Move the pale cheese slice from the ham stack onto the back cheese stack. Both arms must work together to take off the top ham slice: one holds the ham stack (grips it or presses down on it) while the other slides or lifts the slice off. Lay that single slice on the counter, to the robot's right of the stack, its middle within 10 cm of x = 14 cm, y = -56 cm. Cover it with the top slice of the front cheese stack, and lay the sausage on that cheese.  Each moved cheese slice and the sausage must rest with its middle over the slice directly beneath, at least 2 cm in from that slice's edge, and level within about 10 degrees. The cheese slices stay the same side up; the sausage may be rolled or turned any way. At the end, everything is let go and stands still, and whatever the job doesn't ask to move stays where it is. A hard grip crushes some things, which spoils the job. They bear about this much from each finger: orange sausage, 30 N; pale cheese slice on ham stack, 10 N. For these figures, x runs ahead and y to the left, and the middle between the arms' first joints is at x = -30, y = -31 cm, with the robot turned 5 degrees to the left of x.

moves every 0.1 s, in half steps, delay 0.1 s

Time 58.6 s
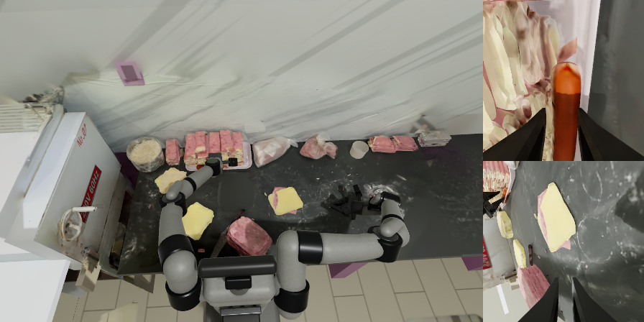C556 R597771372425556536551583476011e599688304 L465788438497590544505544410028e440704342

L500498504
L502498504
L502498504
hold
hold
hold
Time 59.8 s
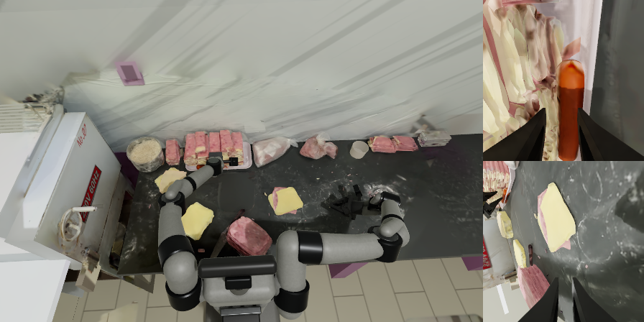C556 R597771372425556536551583476011e599688304 L464785438494589545503545411028e440702342

L492486500501502516500
L496488498501502514500
L498490500500502508500
L496492500
L500494500
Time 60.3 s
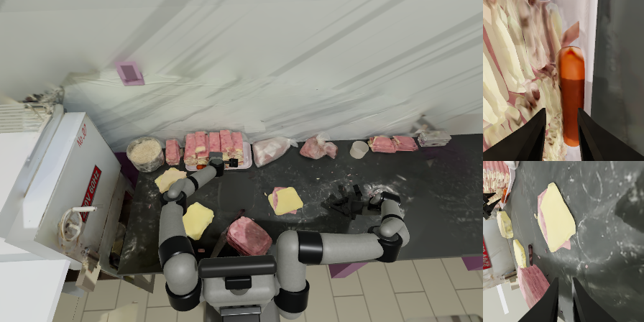C556 R597771372425556536551583476011e599688304 L463783438486588546497546411028e441701342

L500494500
L500496498
L500496500
L498496500
hold
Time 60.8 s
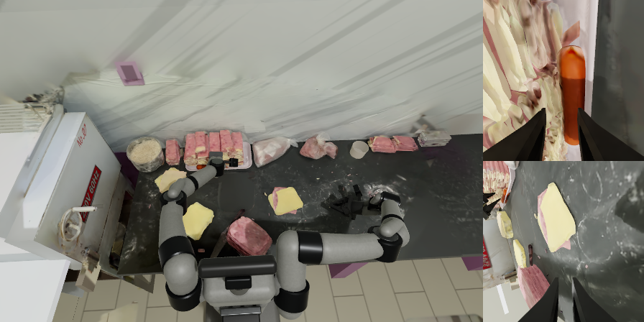C556 R597771372425556536551583476011e599688304 L463783438486588546497546411028e441700342

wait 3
L502504498500498496500
L504508498501498490500
L506512496499498488500
L502514496499498488500
L502522498499498490500
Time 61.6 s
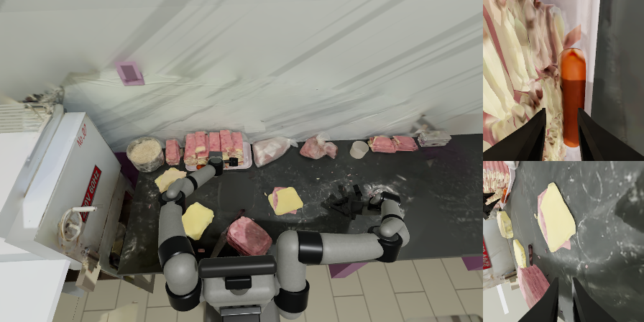C556 R597771372425556536551583476011e599688304 L463783438488588546499546411028e441700342

L502526502498498492500
L500528502
L504524498
L508520500
L504518502
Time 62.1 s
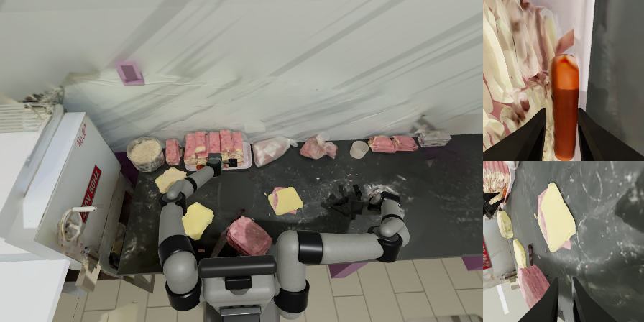C556 R597771372425556536551583476011e599688304 L463787438492589544502544410028e441703342

L502514500
L504510498
L504510498
L504510498
L504510496
L504508496
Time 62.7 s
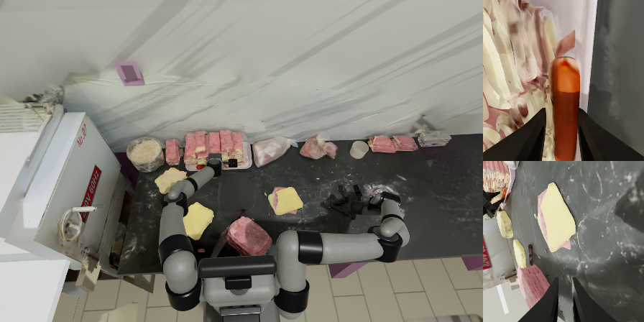C556 R597771372425556536551583476011e599688304 L463788438492589545502545411028e441704343

L502508496
L500508498
L500506498
L502504498
L502502498
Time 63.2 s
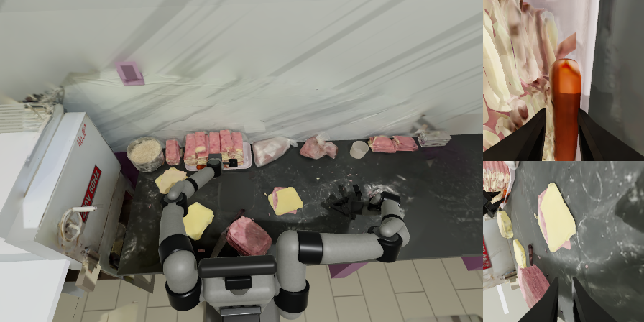C556 R597771372425556536551583476011e599688304 L463789438493589545503545411028e441705343

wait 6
L500506502
L500510504
L502512504
L502512504
L500514504
L500514506
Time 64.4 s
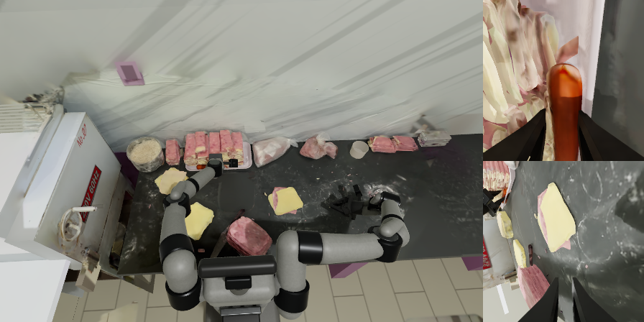C556 R597771372425556536551583476012e599688304 L464790440493589545503546411026e443706343

L498510504
L498508500
L496508498500500500496
L496508496
L496508494500500500494
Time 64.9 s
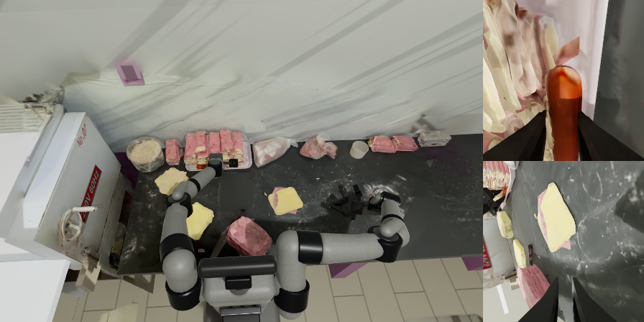C556 R597771372425556536551583476012e599688304 L464791440493589545502545411025e445707343

L494506496500500502489
L496506496500498500489
L494506498500498500489
L494506498498498500494
L496504498498498500494
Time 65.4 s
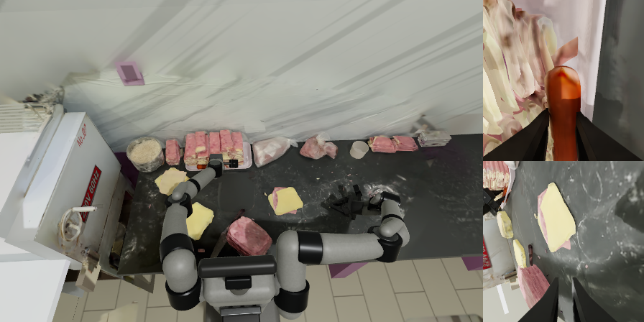C556 R597771372425556536551583476012e599688304 L464792440493588546502546411022e444707343

L496504496498498500494
L496504496498498500505
L496504496
L496504496
L496504496
L494504498
L496504498
L496504496
L496504496
L496504496
L496504496
L496504496
L496504496
L496500496
L496494496
L498490494
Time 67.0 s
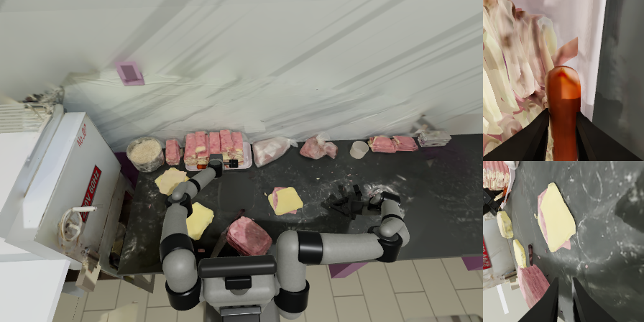C556 R597771372425556536551583476012e599688304 L464792440493588546502546411022e444707343

L498486494
L496482494
L498480494
L496478494
L496474496
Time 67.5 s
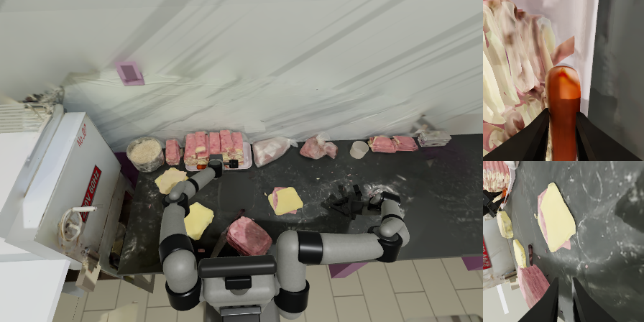C556 R597771372425556536551583476012e599688304 L464790438493589545502546411022e442705343

L496468494
L496462492
L497456488
L497446488
L494442492504500502504
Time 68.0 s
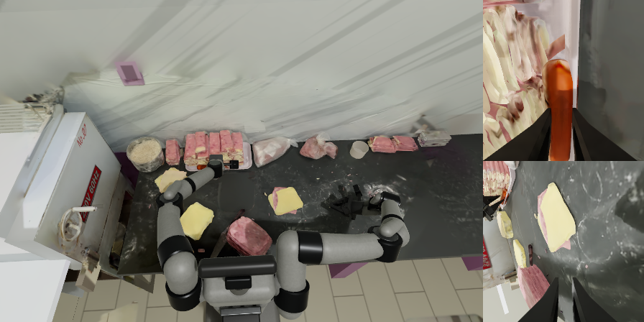C556 R597771372425556536551583476012e599688304 L465786434494590544502544410017e438701341

L490438495
L490456501504498502504
L500500500500500500504
L500500500
L500494500500500500504
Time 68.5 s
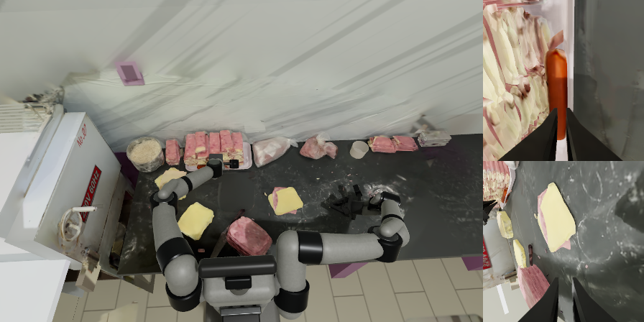C556 R597771372425556536551583476012e599688304 L465781431493590543501543410007e435697340

L500482508
L498482508504498500504
L496482508504498500504
L497482510
L493482512
